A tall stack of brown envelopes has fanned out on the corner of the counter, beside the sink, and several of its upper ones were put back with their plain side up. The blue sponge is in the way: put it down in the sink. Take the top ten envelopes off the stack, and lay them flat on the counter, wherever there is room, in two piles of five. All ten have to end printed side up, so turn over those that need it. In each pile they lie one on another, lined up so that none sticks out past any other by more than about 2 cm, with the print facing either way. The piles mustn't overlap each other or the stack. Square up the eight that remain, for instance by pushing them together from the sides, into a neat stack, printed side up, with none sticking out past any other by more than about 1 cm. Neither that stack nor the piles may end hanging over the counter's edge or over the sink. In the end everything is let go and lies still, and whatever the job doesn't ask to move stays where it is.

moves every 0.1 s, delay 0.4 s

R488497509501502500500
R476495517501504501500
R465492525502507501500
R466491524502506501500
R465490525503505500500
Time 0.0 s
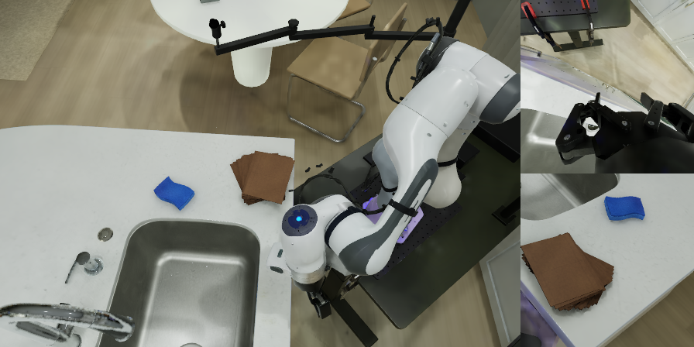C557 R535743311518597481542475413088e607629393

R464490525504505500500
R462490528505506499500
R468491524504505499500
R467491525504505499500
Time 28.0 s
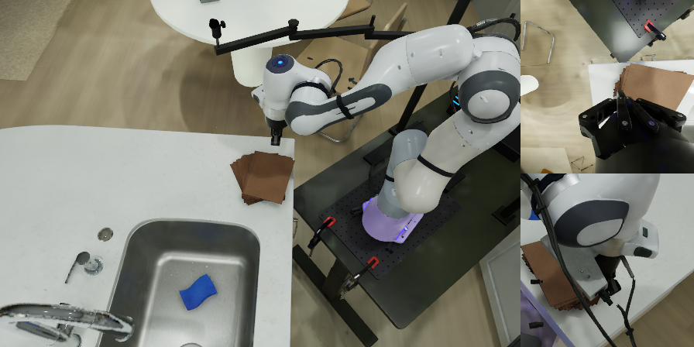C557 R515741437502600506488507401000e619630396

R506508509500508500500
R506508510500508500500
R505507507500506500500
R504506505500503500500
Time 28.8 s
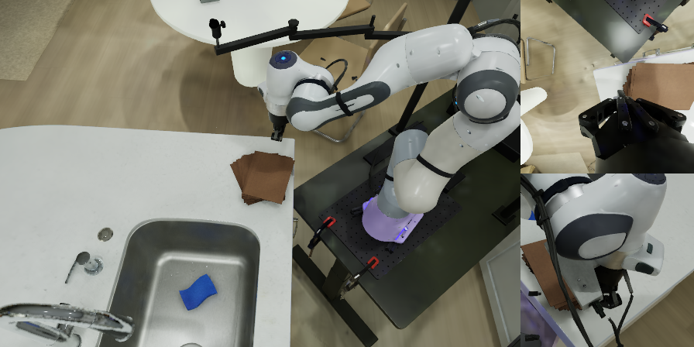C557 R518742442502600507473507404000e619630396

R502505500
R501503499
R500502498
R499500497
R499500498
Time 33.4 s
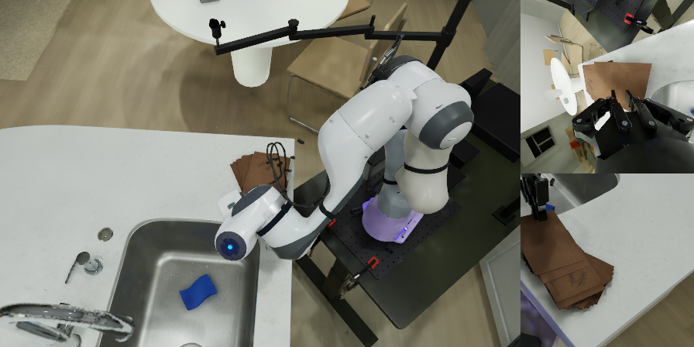C557 R500744382517571569479571432029e581635382

R497498487508502494500
R498498486508502494500
R499498486507502494500
R499499486507502494500
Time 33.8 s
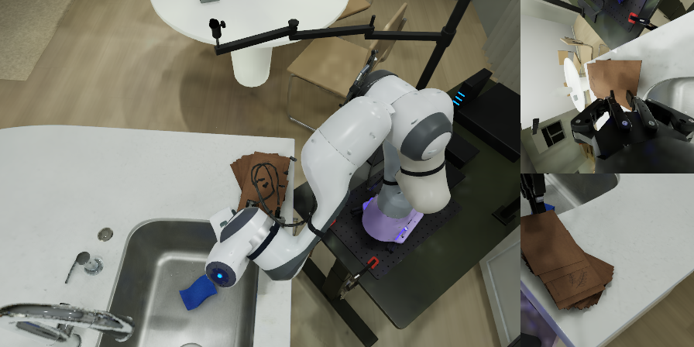C557 R497744377519562576481579441034e572639378

R499499487507502494500
R500499490505502494500
R501499493503502495500
R502499495502502495500
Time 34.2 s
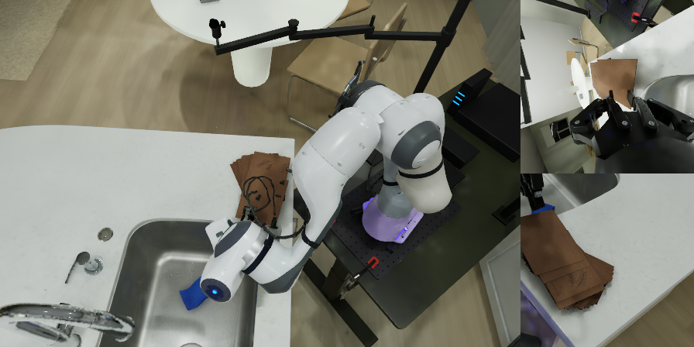C557 R496743374521555581483584448036e566643374

R503498497501502496500
R503498497501502496500
R504498497501501496500
R503499497500501496500
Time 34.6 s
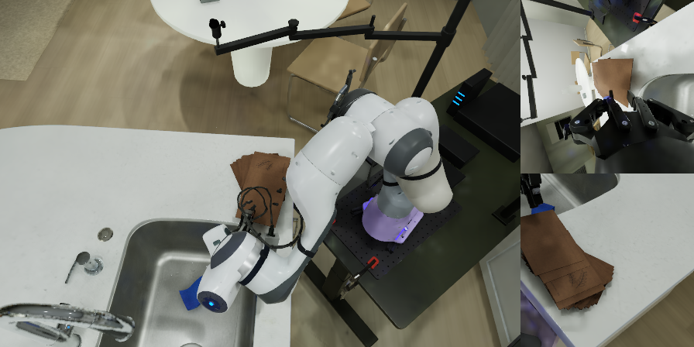C557 R495744372522551583484586451036e563646372

R503500497500501497500
R502501498
hold
hold
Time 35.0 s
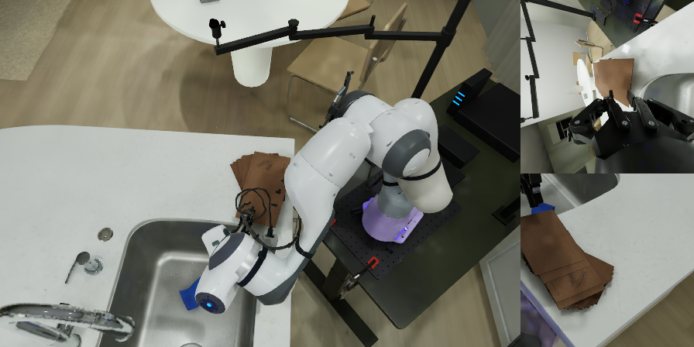C557 R495743372523550583484587453036e562646372

hold
hold
R502500500
R502500500
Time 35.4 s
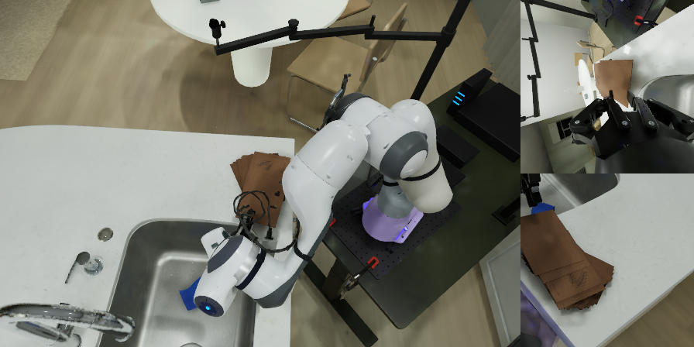C557 R495743372524549584486587453036e561647371

hold
hold
hold
hold
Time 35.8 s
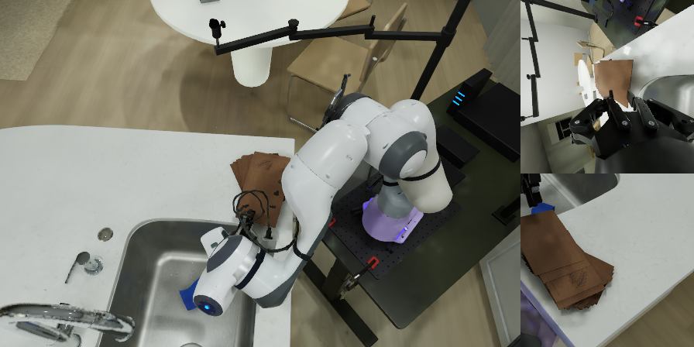C557 R495743372525549583486587453036e561647372

R504509495
R508519490
R509525495
R508529501
R506524509
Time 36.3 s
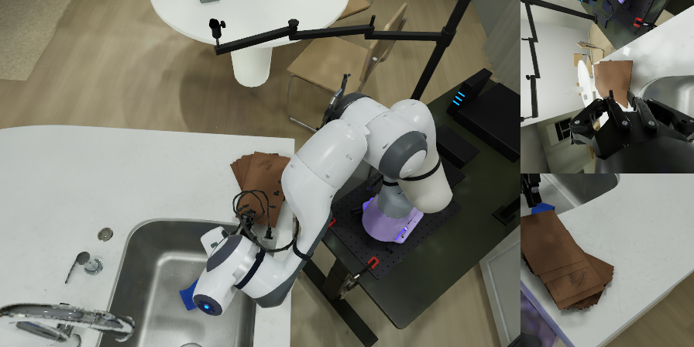C557 R496743372525550583486587452036e561647372

R505516514
R504509518
R503505520499500503500
R502502516499500503500
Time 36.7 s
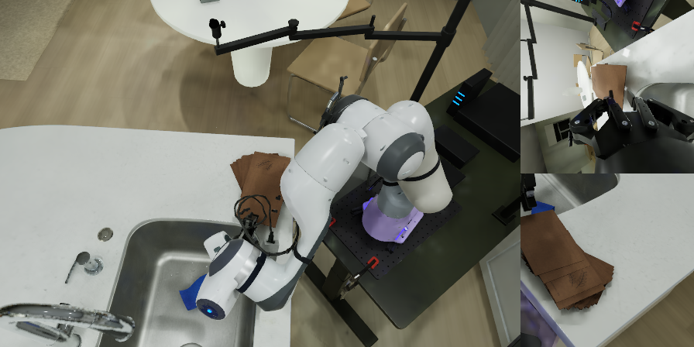C557 R499749370526549583488587452036e560648371

R501500512499499504500
R500499506499498504476
R500499503500498503476
R500497502500498503467
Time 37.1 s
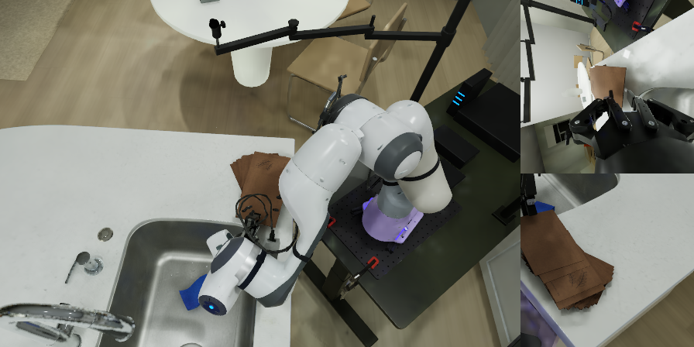C557 R500751374528549583488587453036e559648372

R500495501500498503476
R500482502500498503486
R501471503500498503492
R503454507500498502493
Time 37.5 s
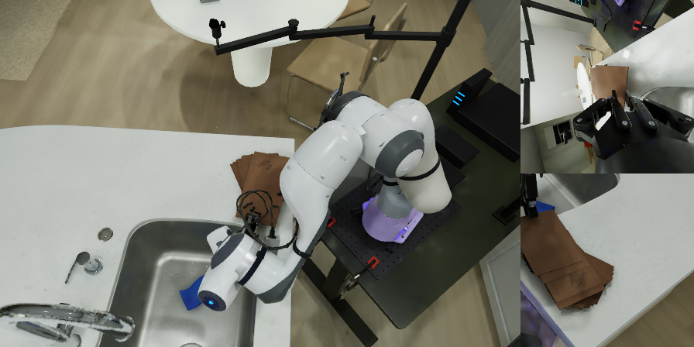C557 R500750375528549582487587452019e560648373

R505443510500498501493
R506434513500498501495
R508430515
R507450513
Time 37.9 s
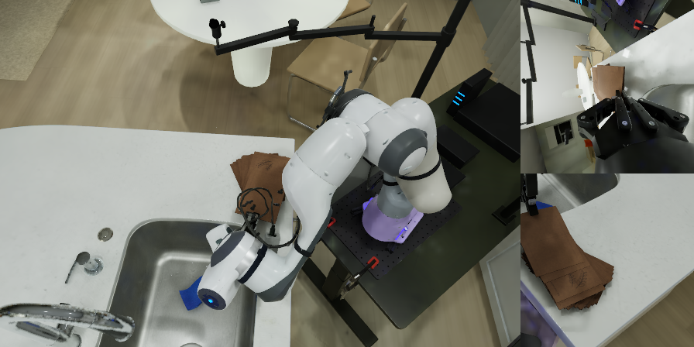C557 R499746375527550582486587452006e562646373

R506471509
R505490506
R504500505
R504503505
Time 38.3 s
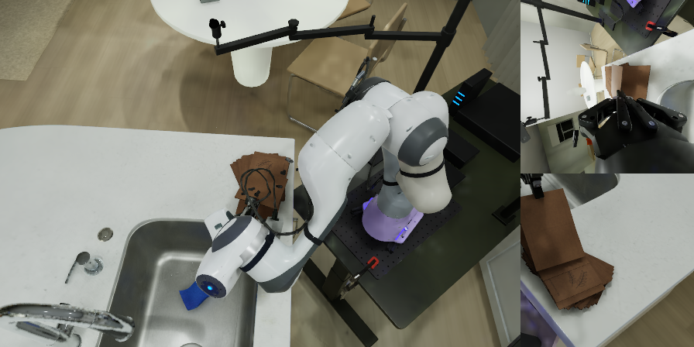C557 R500727378526549583486587453002e570640376

R503503505
R502502503
hold
hold
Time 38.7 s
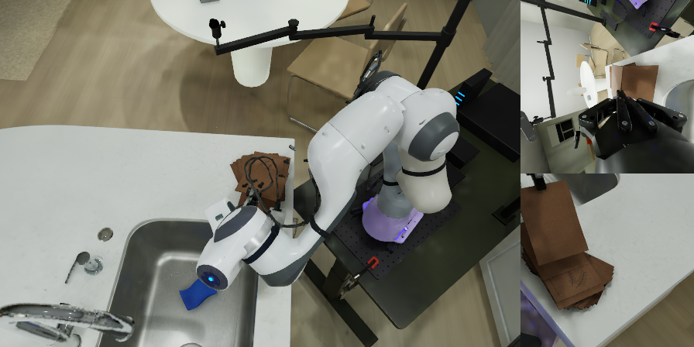C557 R500722379526550582485586452002e574638377

hold
R498499500
R498499501
hold
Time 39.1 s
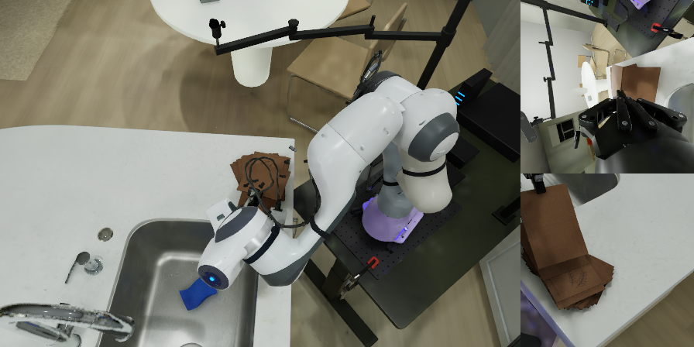C557 R501723380526549583486587453002e574638377

hold
hold
hold
hold
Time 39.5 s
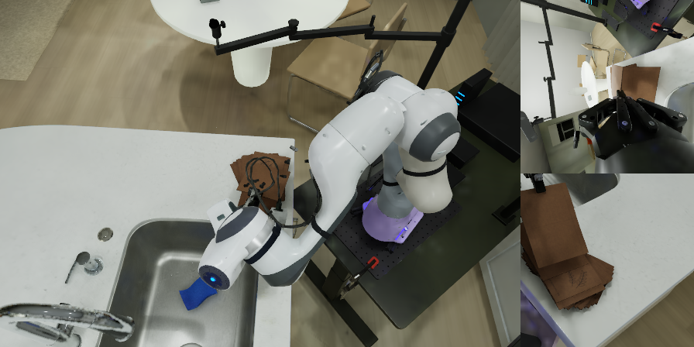C557 R501722380526550583486587452002e575638377

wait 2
R485500506500496497498
R471499512500493494498
R459499517500490492498
R451499519500489491498
R447501518500489490498
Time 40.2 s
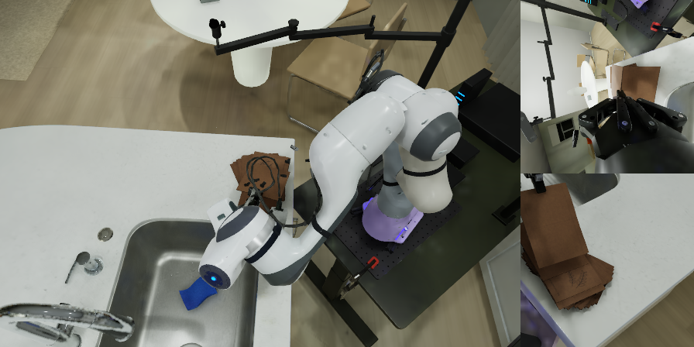C557 R501723380525550583486587452002e575638377

R446502517500489490498
R445503516500489489498
R445503516500489489498
R444503516500489489498
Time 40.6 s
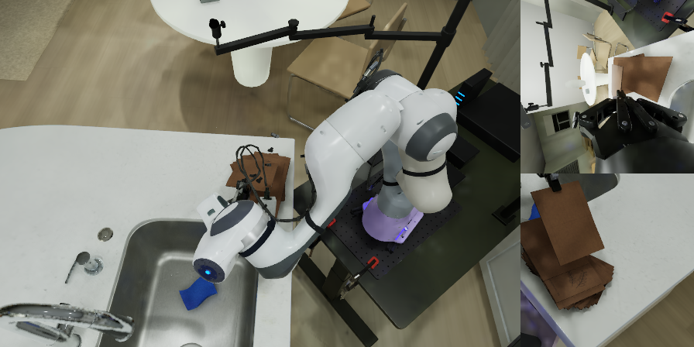C557 R492721385520549585497587450002e573638377

R444504516501490490498
R444504516501490490498
R444504516501489490498
R444504516500489490498
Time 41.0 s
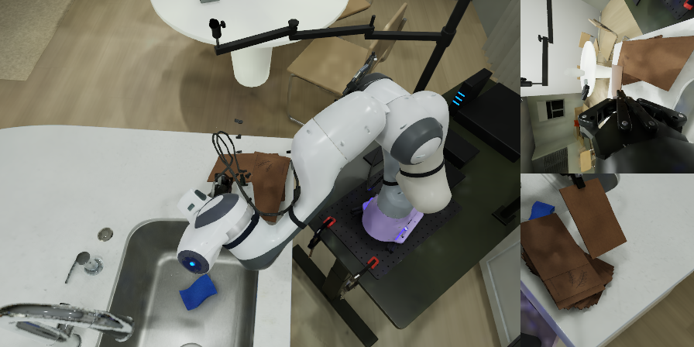C557 R478721391513548587511586450002e568641377

R444504517500489490498
R445504518500490490498
R444504518500490490498
R444505518500489490498
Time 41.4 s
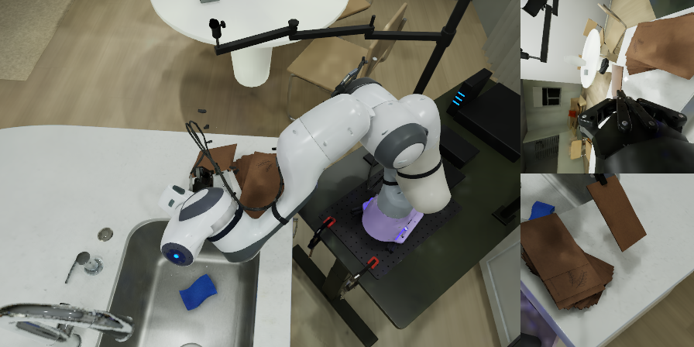C557 R464720396507547588525584453002e562645378

R444506518500489490498
R444506518501489490498
R444506519501490490498
R443507519501490490498
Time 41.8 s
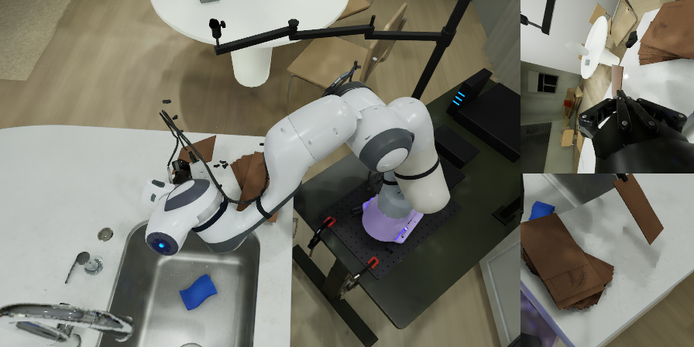C557 R451719402501547588539581456002e557649378

R443507519500490490498
R443507519500489490498
R443507520500489490498
R443508520500490490498
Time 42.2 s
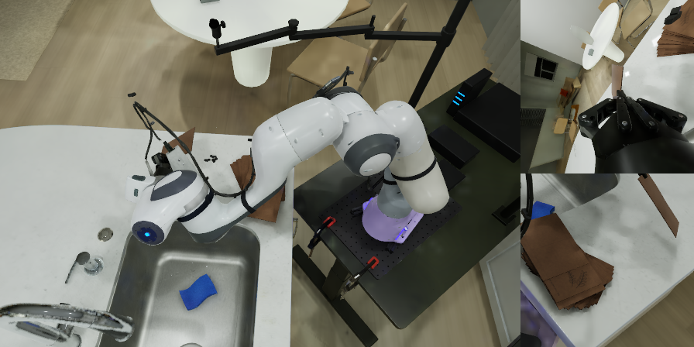C557 R437719407494548588552576462002e551654379

R443508521501490491498
R443509521501490491498
R457510516504482474498
R471511510508474456498
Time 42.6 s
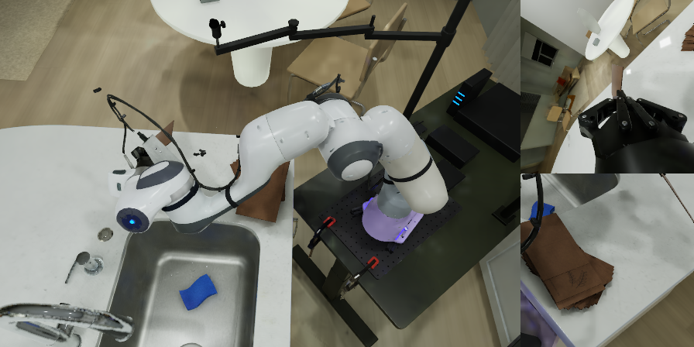C557 R423718412488549586564570469002e545661381

R483511506510468446498
R489510503509475457498
R493509503509474453498
R494509502510470447498
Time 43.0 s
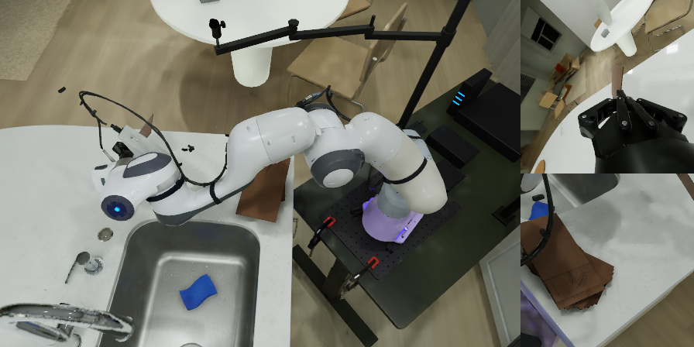C557 R411718417484550585579558481002e539669382

R495509502511467441498
R496510503509475454498
R497511504509474451498
R498511505511471446498
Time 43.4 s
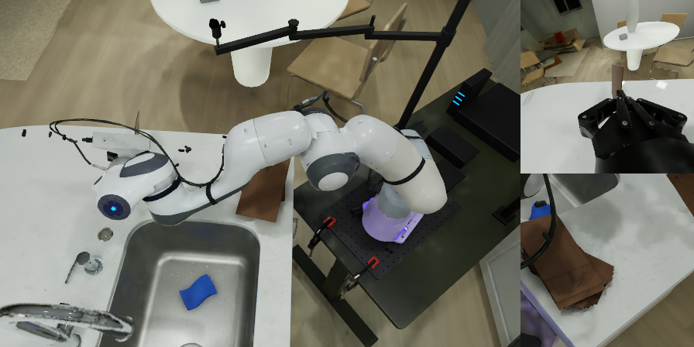C557 R408718418483550585598513513002e537672382

R498517505510474452498
R499522505508480461498
R499527505506484470498
R500530505505486475498
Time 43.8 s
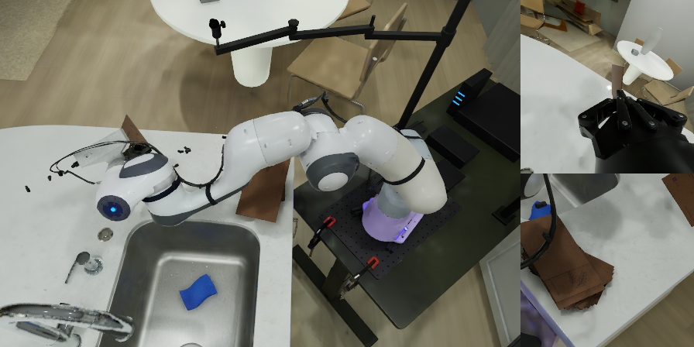C557 R408718417482549585583462540002e537673382

R499531504504487477498
R499531504504487478498
R499531504504487478498
R499531504504487478498
